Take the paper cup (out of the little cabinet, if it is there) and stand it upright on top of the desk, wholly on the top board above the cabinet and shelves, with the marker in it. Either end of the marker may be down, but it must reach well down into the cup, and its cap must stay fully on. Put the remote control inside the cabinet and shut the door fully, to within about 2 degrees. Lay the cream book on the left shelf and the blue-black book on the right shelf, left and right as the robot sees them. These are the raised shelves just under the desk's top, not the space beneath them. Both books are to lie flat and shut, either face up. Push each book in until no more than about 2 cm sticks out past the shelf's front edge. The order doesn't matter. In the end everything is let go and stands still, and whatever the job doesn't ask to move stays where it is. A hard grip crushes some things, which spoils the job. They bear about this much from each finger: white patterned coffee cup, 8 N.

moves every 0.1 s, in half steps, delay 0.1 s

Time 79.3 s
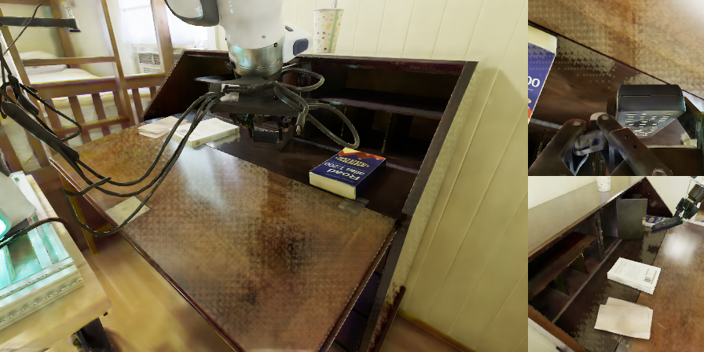C527 R500547391508588547402500517056e399420363

R429488554496508499490
R425490563496510499490
R427492573496512499490
R431494581496516499490
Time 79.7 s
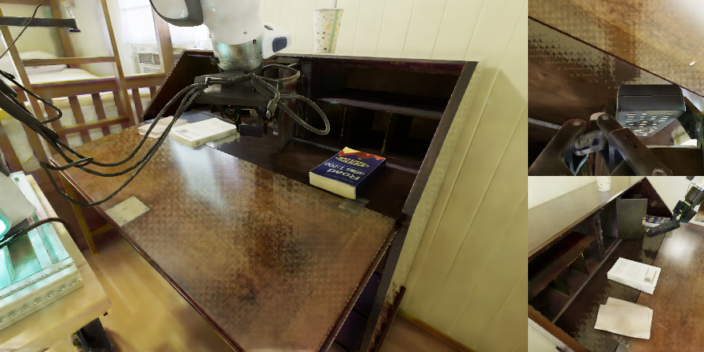C527 R491547401509589545402500519056e393418363

R435496580496518499490
R442498582498520499490
R448500583498522500490
R454502583500526500490
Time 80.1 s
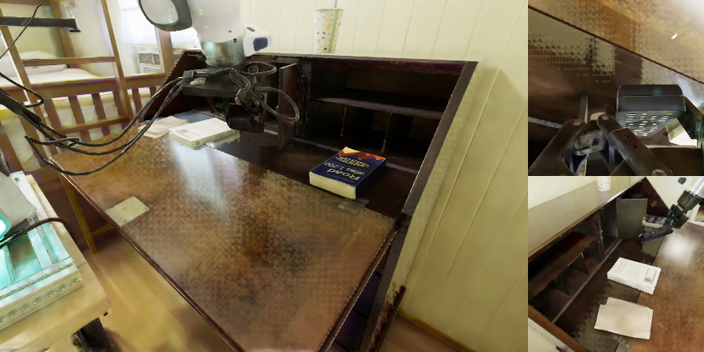C527 R485548414510590542403500524056e390417364

R467498557501522498490
R473502558503522497490
R478506563503524497490
R481512575501528498490
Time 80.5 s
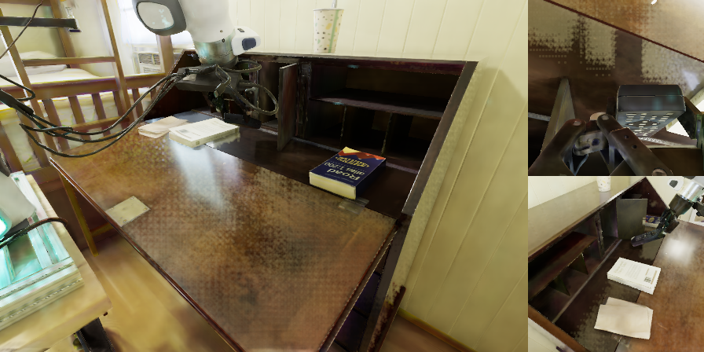C527 R480548427514590542405500532056e388417368

R490518585503528497490
R503522590505526497490
R516522585505526497490
R538524579507524494490
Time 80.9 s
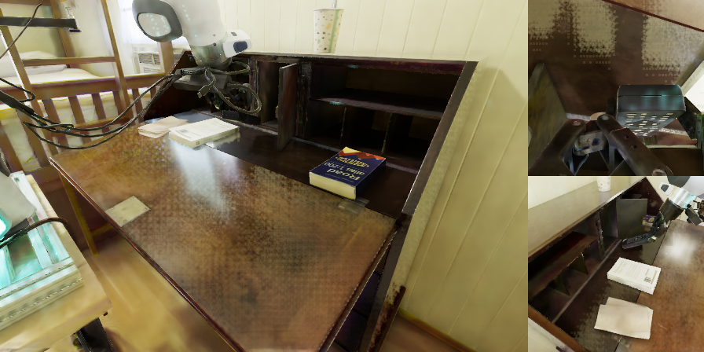C527 R478550440519589542409500541056e390419374

R550526578509524494490
R558526579510522491490
R566530577510518489490
R572530575510516489490
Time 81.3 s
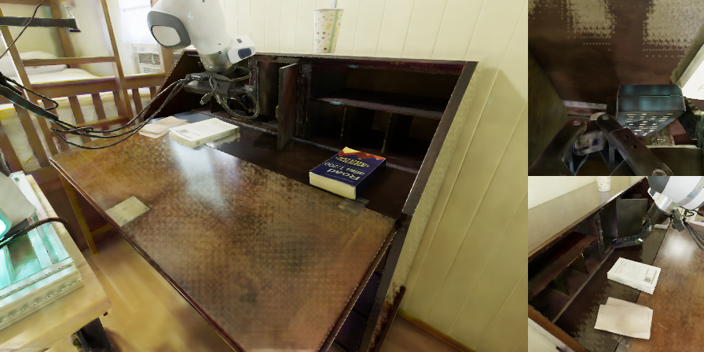C527 R484552453524586545413498550056e395424382

R574532568510514489490
R578532568509512487490
R578532566511510487490
R569530557509510487490
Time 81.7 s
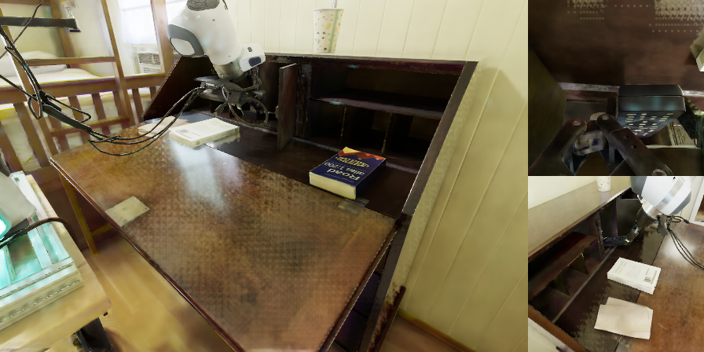C527 R492555462529582549415498553056e401430389

R571532557509508487490
R572532559509508486490
R561528549507506488490e546558530
R562530551507506488490e546562530
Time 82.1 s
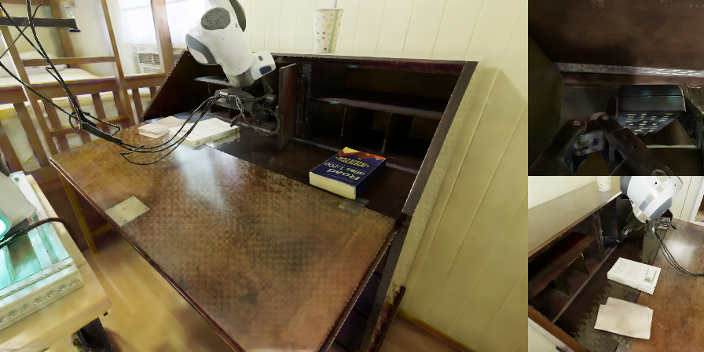C527 R501559473533577555416497554056e409439394

R561530547505506488490
R553526541503506489490
R548526536503506489490
R539526532502506491490
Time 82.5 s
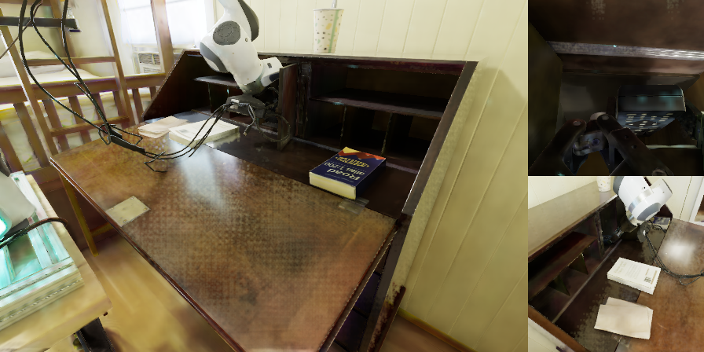C527 R509562479536573558417498555056e414446398

R532522531502504491490
R527518524501504494490
R521516520501504494490
R516514517499504494490
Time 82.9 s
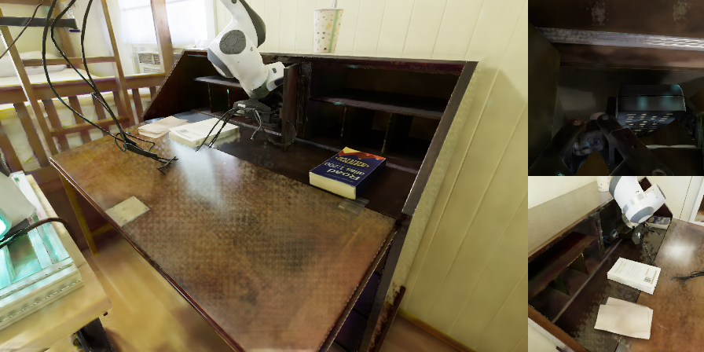C527 R513564483538571560417498555056e416450400

R513514513
R513514513
R515514511499504494490
R516514506497504495490
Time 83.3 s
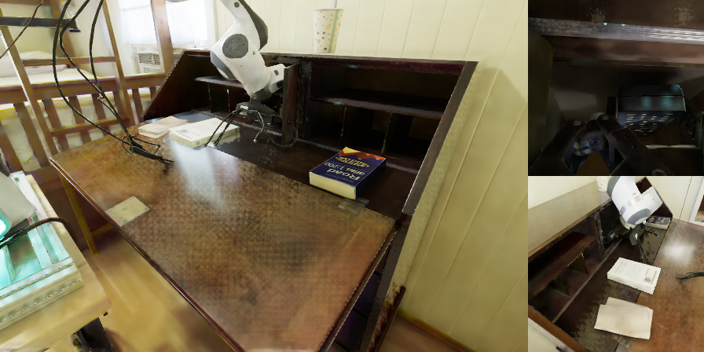C527 R514565486538570561417498555056e418453401

R515512503497504495490
R512510497497504497490
R509508494495504497490
R508506492495504497490
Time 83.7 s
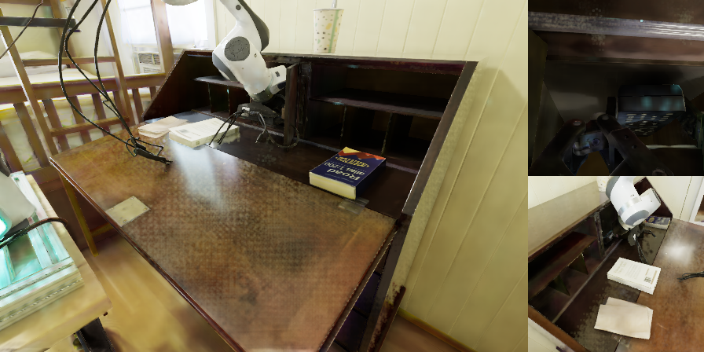C527 R515566488539569561416498555056e418455402

R506506490495504497490
R506506490495504497490
R506506490495504497490
R506506490495504497490
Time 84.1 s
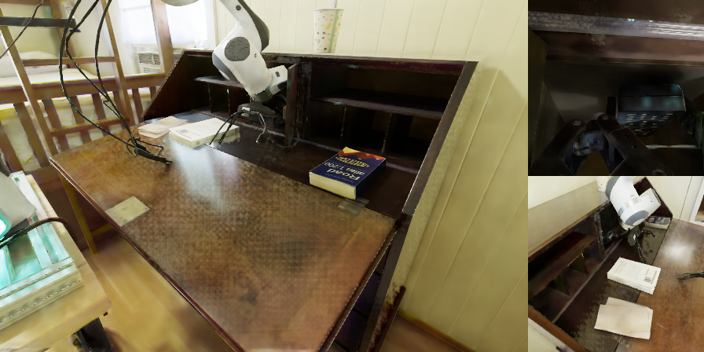C527 R515566488539569561417498555056e418455402

R504504493
R504504493
R503502495
R501502496
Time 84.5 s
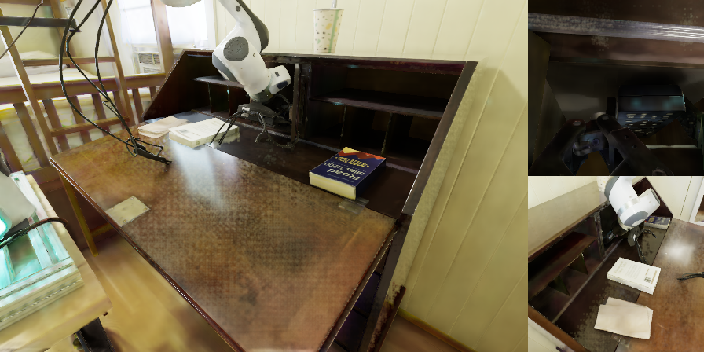C527 R516566487540570559417500556056e418456402

R501502496
R501502496
R501502496500500500514
R501502496500500500512
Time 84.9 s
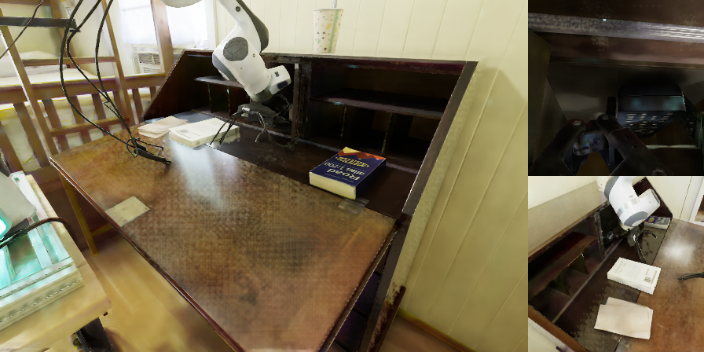C527 R516566487541570559417500556056e418456403

R501502496500500500512
R501500496500500500505
R501498498
R501498498
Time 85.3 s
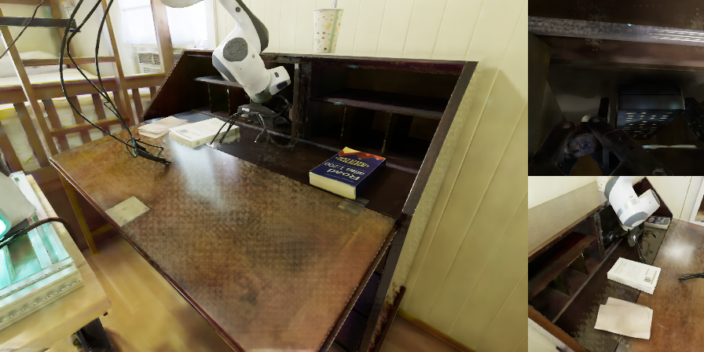C527 R516567487541570559417501556067e418456403

R501498498
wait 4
R484486477
R465474457
R464472455
R445460443495498505500
R431452436490496509500
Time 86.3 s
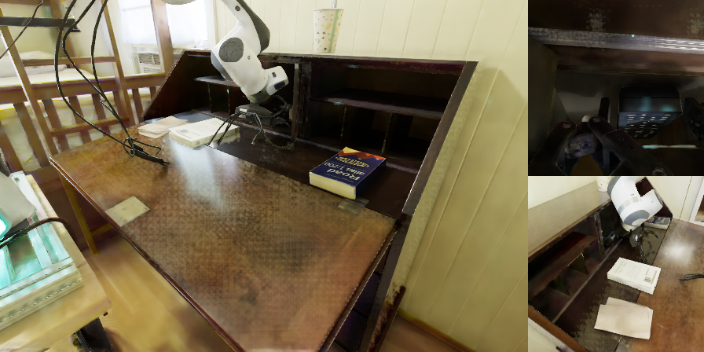C527 R514566484542570558418502558067e417452401

R428452441490494511500
R416446440485492516500
R401446440480492521500
R390448444477490524500
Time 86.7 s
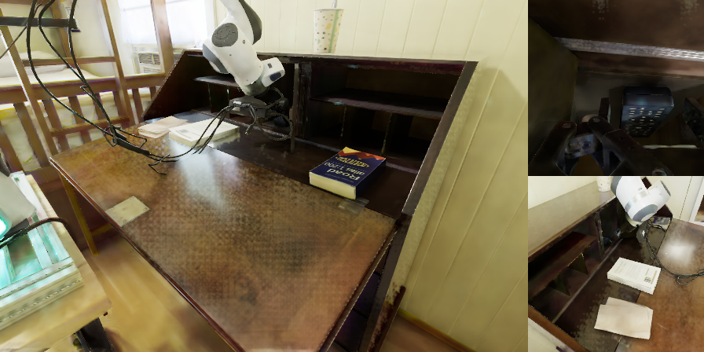C527 R510560475540575552417504556067e412444398

R379450441476490527500
R371454435476490527500
R373462434478490528500
R382468422480490528460
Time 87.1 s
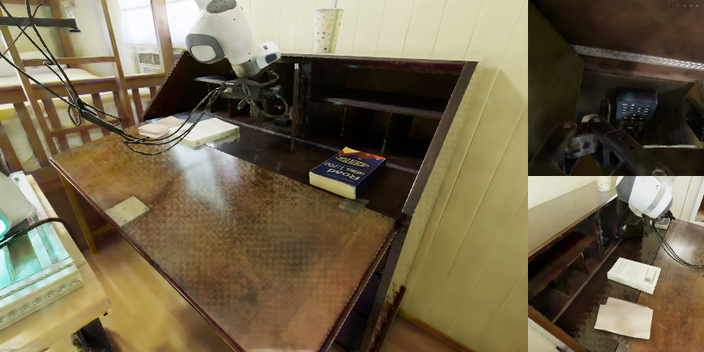C527 R503554469534583544416506553067e405435394

R394470410484490527460
R405476412485490524460
R418478407491488521460
R425480405494486518460
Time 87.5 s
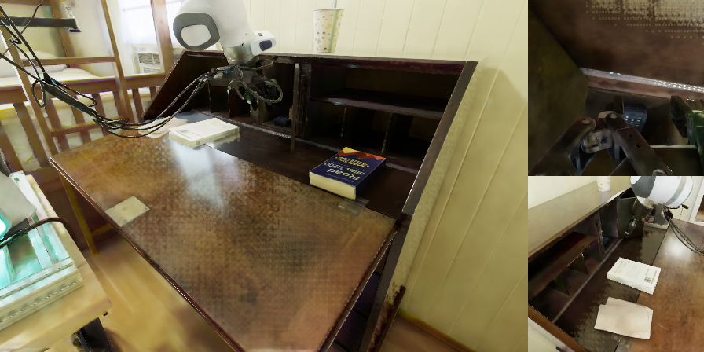C527 R497548456528588538414506550035e397427387

R431482402496486515466
R438482398497482513476
R444480398499480513485
R447480400501480512495
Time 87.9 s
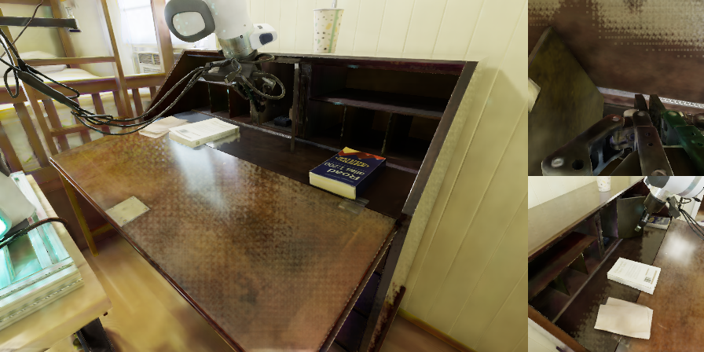C527 R496545441525589537412505547001e395422379

R446484429503482512500
R449486432505480511500
R453486433506476509500
R455488435506476509500
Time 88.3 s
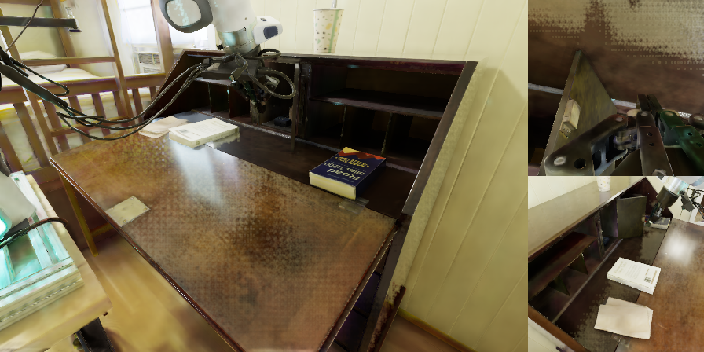C527 R498543430523589539410505543001e393420373

R467486432511472510500
R476486434513466509500
R489488445517458510500
R502488458521454509500
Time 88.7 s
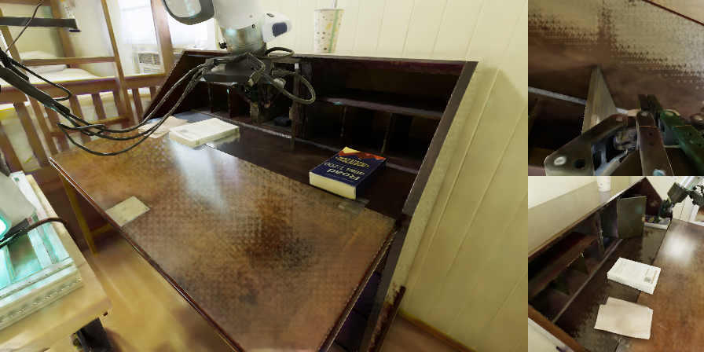C527 R499541417518588543405504532001e394419368

R520492479523450509500
R532502494522446507500
R540514505522444507500
R546520510522444507500
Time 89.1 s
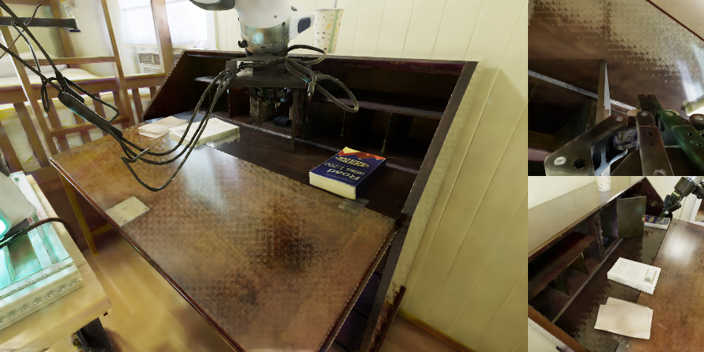C527 R506538410506583556400502507001e402422367

R547524509523444509500
R549522509523444509500
R546520522521448509500
R541516535519454510500
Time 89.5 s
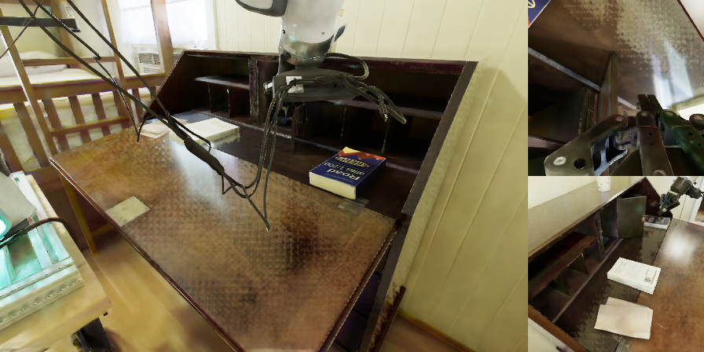C527 R514539408493578562401503485001e414430369

R531514567515466511500
R522510589511474512500
R501506607509484510500
R486502612507490511500
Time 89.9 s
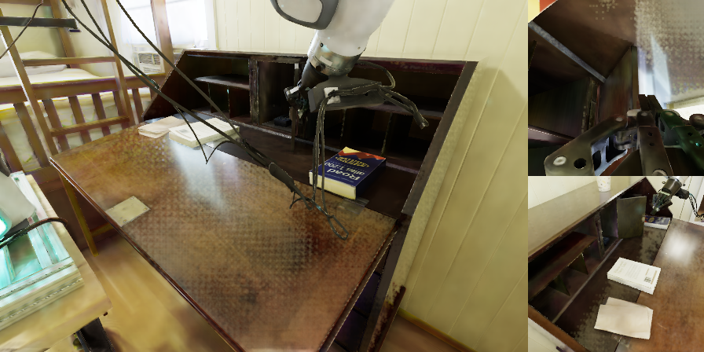C527 R523541417483574565405505469001e425441372

R475498582503496514500
R451496571501500514500
R434496565501506512500
R430498558501508512500
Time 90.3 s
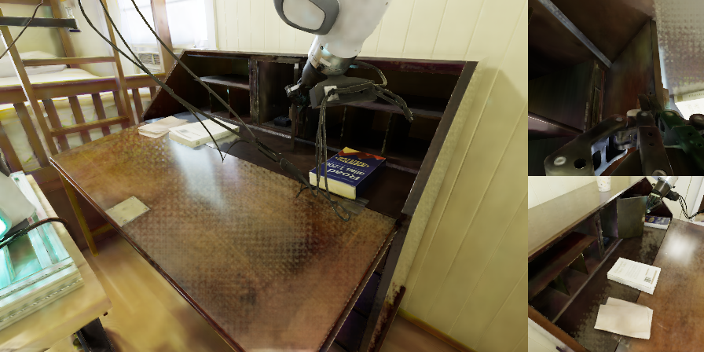C527 R522541427481573566406505467001e426443375

R407496558501512512500
R390492555501518512500
R388488546501518512500
R379486554503522512500
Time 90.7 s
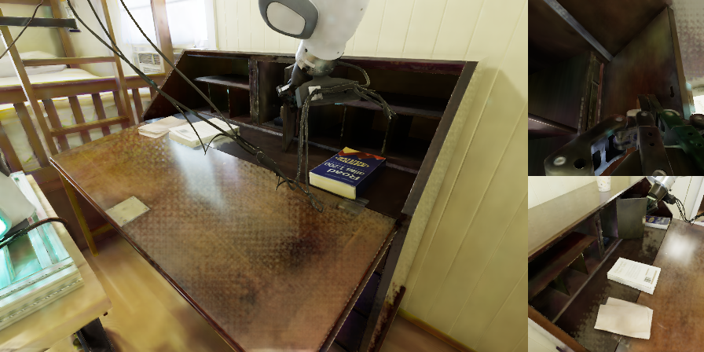C527 R517543435485573566404505472001e421440378

R375486569503524512500
R382486574503522512500
R388486589503524512500
R391488586503524512500
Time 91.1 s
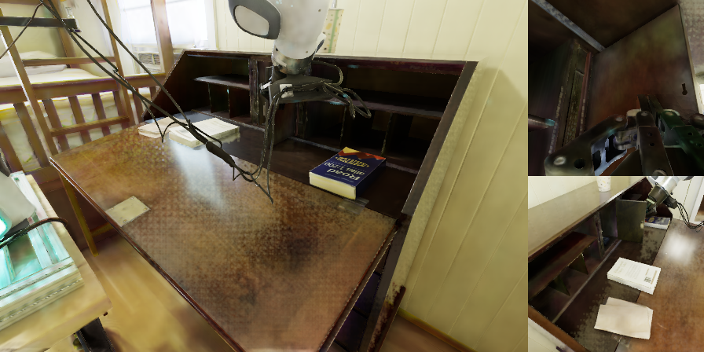C527 R508542442493573568401506484001e413433378

R402492569501522512500
R410492571501522512500
R420492577501522512500
R428492569501520512500
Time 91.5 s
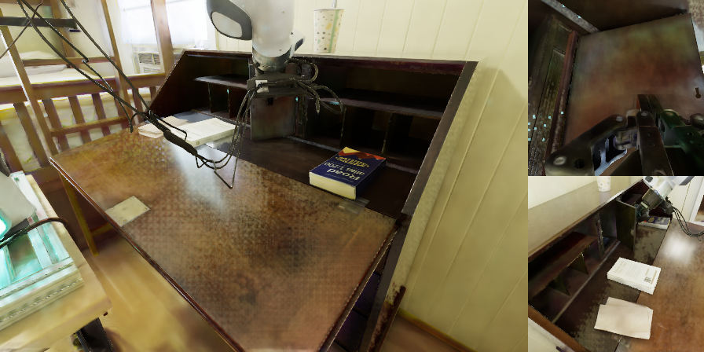C527 R501542456502572569400505498001e407429381

R440494576501520512500
R450494584502522510500
R458496574502520510500
R468498574500518510500
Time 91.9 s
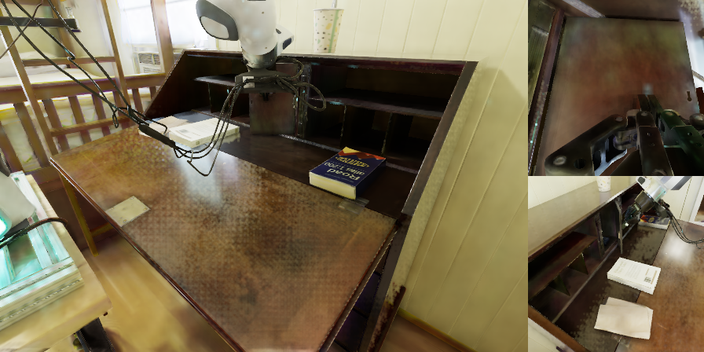C527 R499541467510572569401505509001e404429384

R480500569500516510500
R489502566502514510500
R488506552502510510500
R490510546502508508500
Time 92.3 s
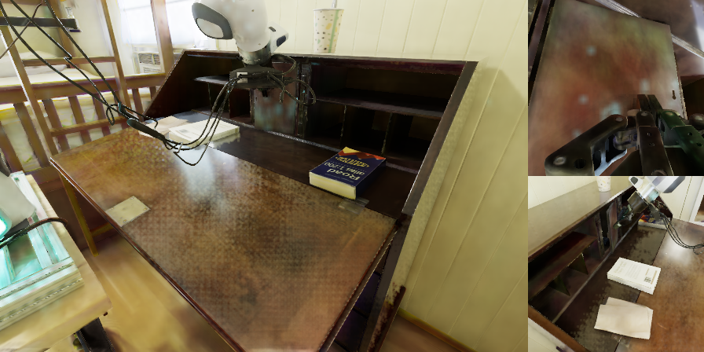C527 R499540474515572568402504517001e403430387

R491510541500506508500
R491508539500504508500
R486506534500502508500e511510503
R483508533500500508500
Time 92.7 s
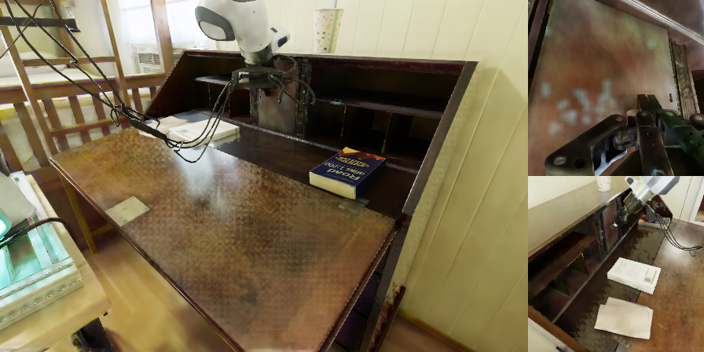C527 R502540477517572568402504520001e404432389

R483508531500500508500
R486508528500500508500
R489506530500500508500
R490506533500500508500
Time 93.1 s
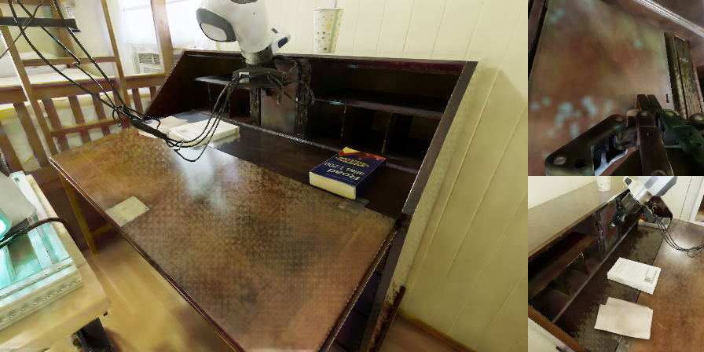C527 R502540479517571568402503522001e405432389

R490506533499500506500
R490506533499498506500
R490506533
R490506533
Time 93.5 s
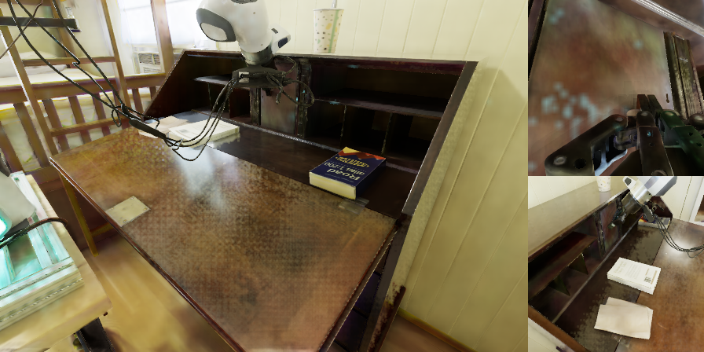C527 R502540479517571568403503522001e405432389

R490506533
R490506533
R490506533
R490506533
R479506505498502507500
R470508476494508508500
R462508462494510508500
R461508440493510512540
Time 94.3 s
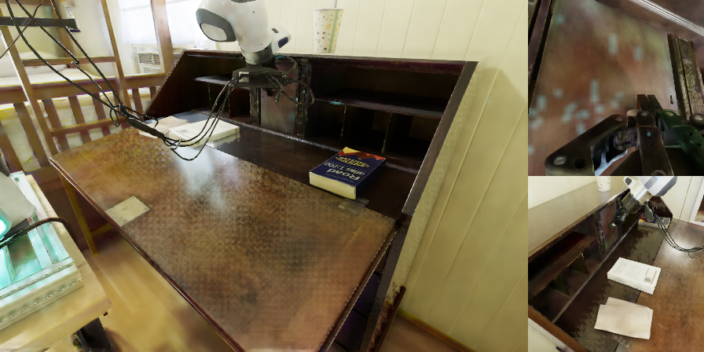C527 R503541477520572566403504525001e405432389

R460504421491510514540
R462498427493508514540
R478496427493508512532
R492496432493508512523
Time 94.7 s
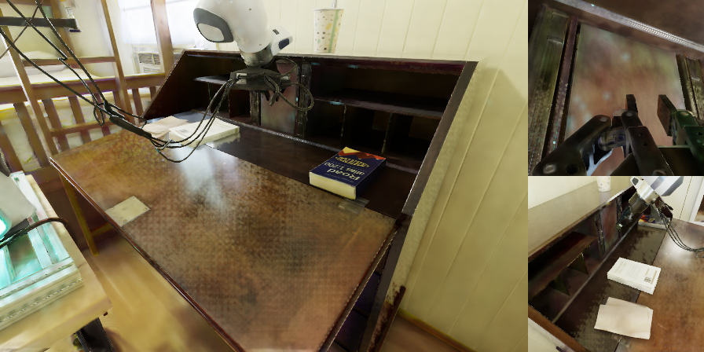C527 R506542467523575562405503532027e404431387

R506500431491508514514
R515504433491508514505
R519506436493508514500
R523506443494506516500
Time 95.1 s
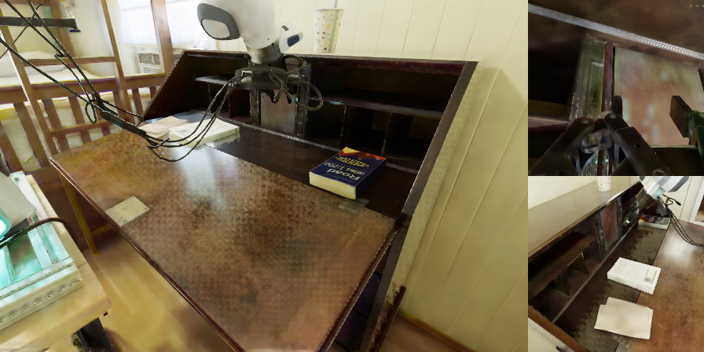C527 R513542455527578557408504539045e405430385

R510506465497502515500
R515510470496502515500
R523514466496504515500
R533518459494506516500
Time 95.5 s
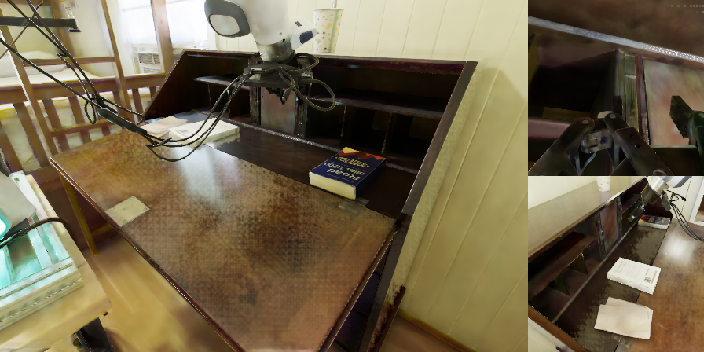C527 R520541446529580553410504543045e407430383

R520518471496504515500
R524518470496504515500
R527518467496504515500
R537518458496506515500
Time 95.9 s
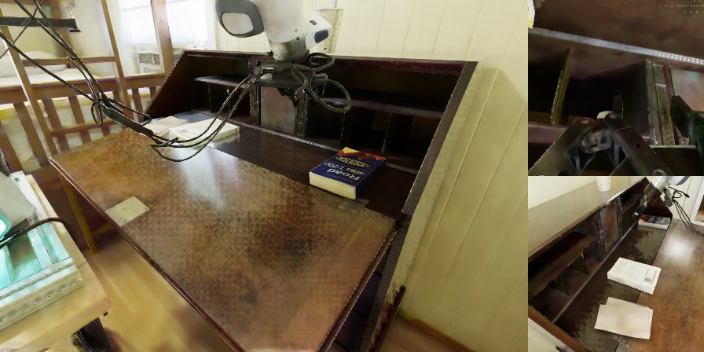C527 R530541437531582549412504548045e411433383

R524518470496504515500
R527520467496504517500
R529520466496506517500
R537520458494508518500
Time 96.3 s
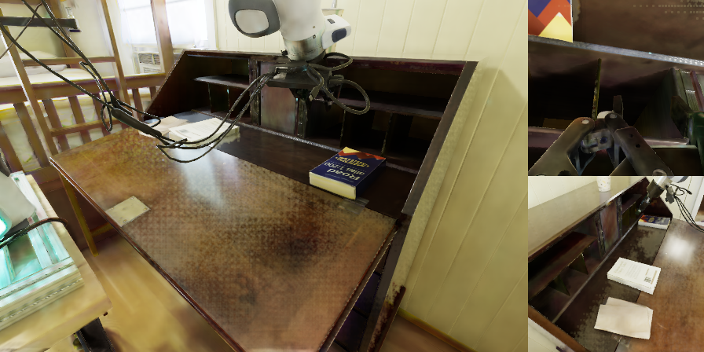C527 R538542428532583546415504552045e414436383

R525520469496504515500
R529522468496504515500
R533522465494506516500
R541522455494508518500
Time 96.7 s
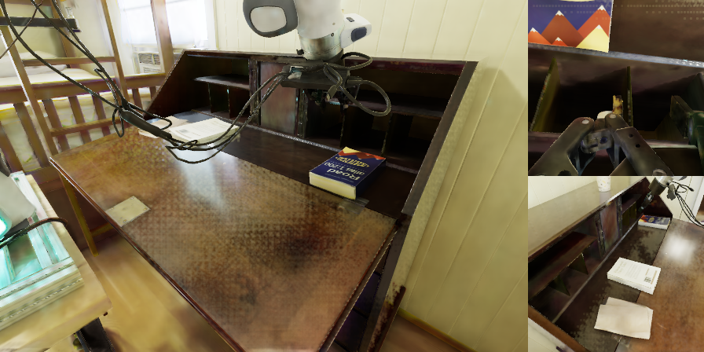C527 R546542421533585542417504556045e419439383

R527522469496506517500e534530488
R531524466496508517500
R536526462494508518500
R543526459494510518500
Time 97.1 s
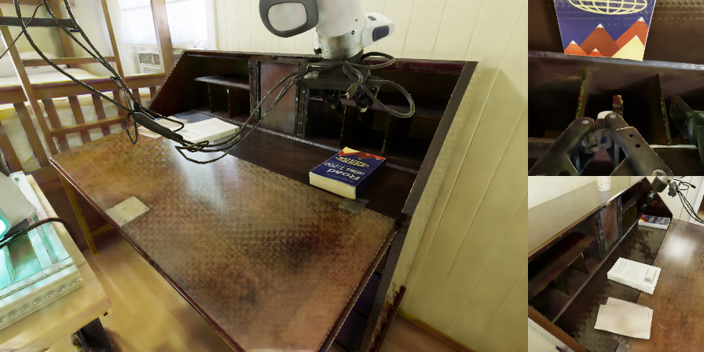C527 R555543413533586538420504560045e423444382

R528524471496506515500
R529534483496506515500
R525542494497504515500
R525546500497504515500
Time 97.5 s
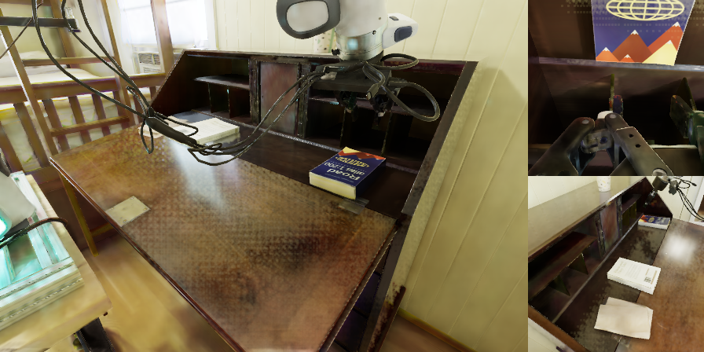C527 R561544407533587535422505562045e428449381

R516548508497504515500
R508548515497502515500
R500544518497502515500
R496538519499500515500
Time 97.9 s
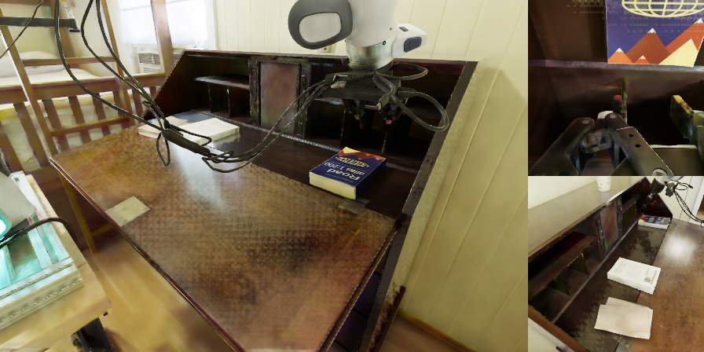C527 R567549408533588534423505563045e432456381

R494534516499500515500
R491530513499500515500
R490530511501502514500
R488530511501502514500
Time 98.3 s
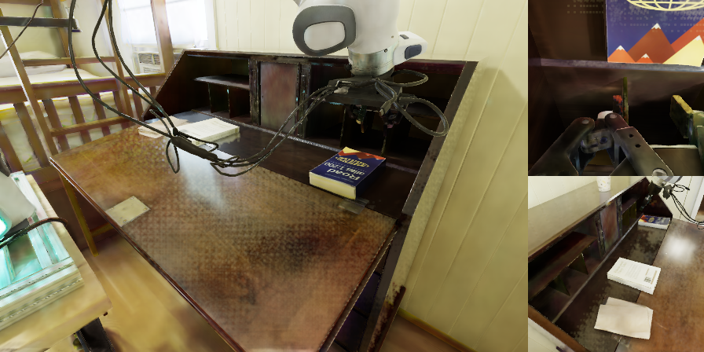C527 R568551410533588534423505563045e434459382

R486526510501502514500
R484522510501500514500
R482518509501500514500
R479516505501500514500
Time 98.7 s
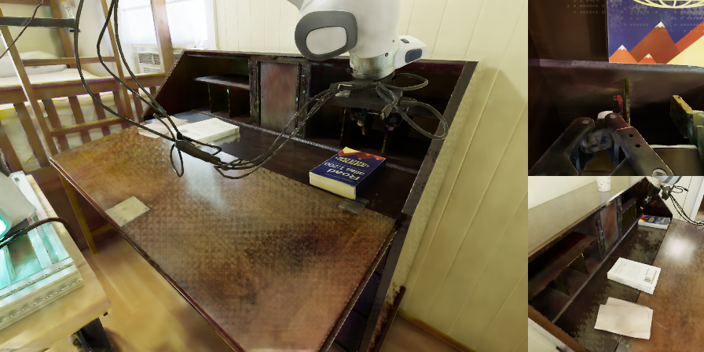C527 R570553411533588533423505563045e434461382

R478516503501502514500
R478516503501502514500
R483514504501500512500
R488508503502500508500
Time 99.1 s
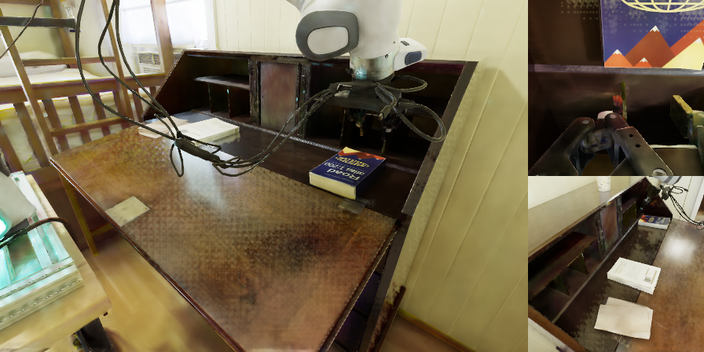C527 R568554411530589533423502563045e435462382

R495504503
hold
hold
hold
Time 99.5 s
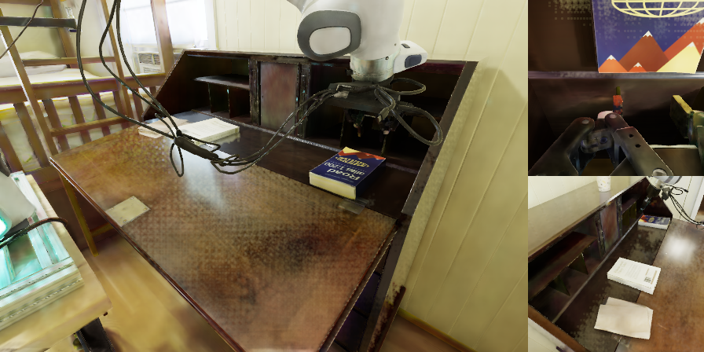C527 R567555411528590534423500564045e435462381

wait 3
R506518507
R512536514
R515550519
R519556520
R525552519
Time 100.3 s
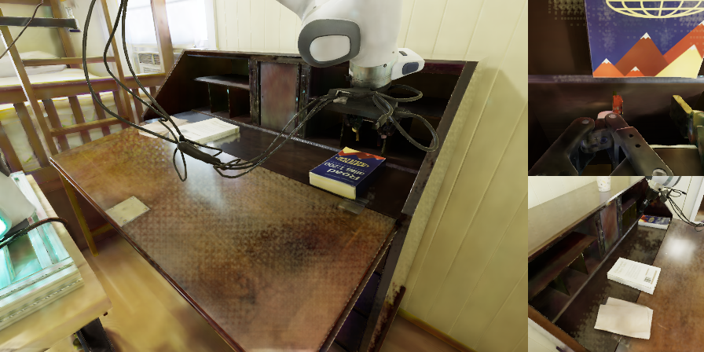C527 R567559413527590534422499563045e436465382

R527546516
R529540516
R529538516
R526524512
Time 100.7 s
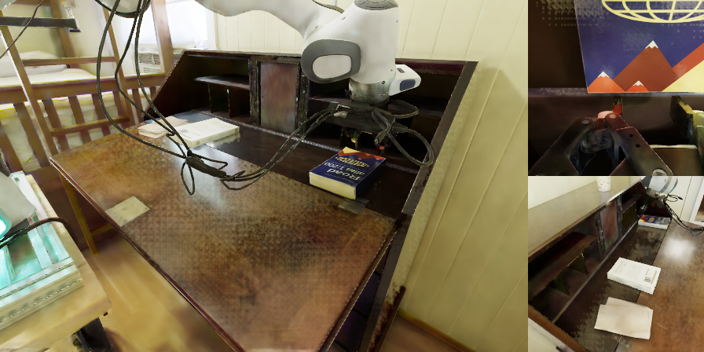C527 R569567416526591534422499563045e439472382

R520514507
R506504492
R492498477
R482494467
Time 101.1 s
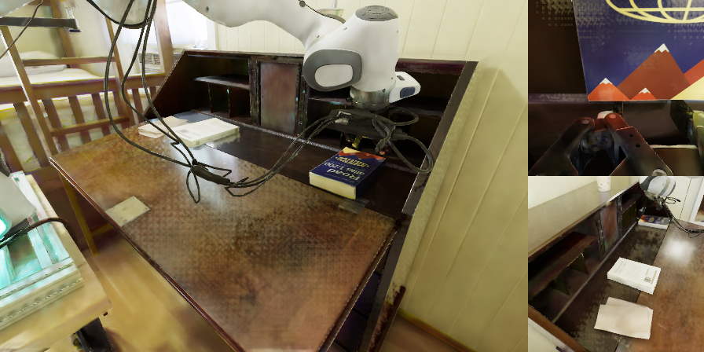C527 R570570416526591533422499563045e440476382

R470494460
R457490459
R448490457
R444490454
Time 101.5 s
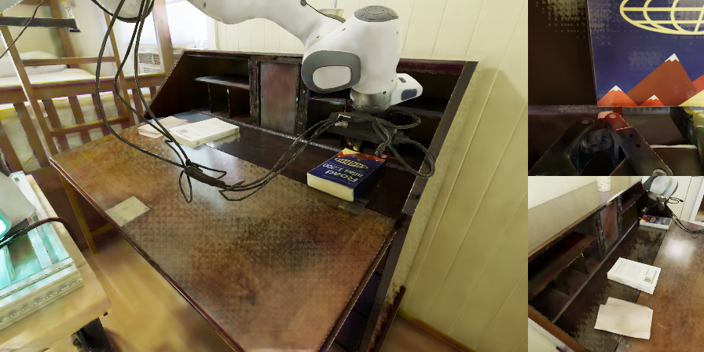C527 R569570410527590533423500564045e439472381

R439492453
R439494451
R437494452
R437494452
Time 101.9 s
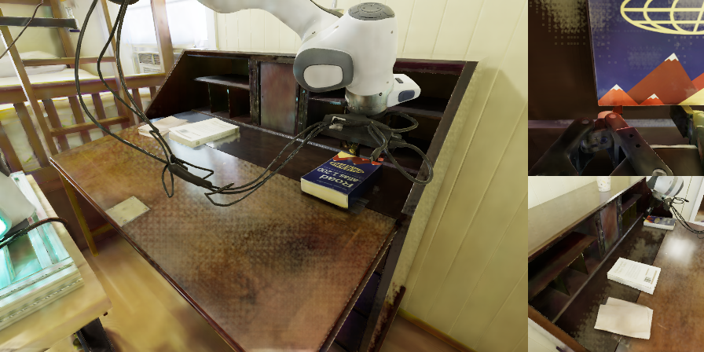C527 R564570404527590533423500564045e437466380

R437494452
R437494452
R437494452
R446494464
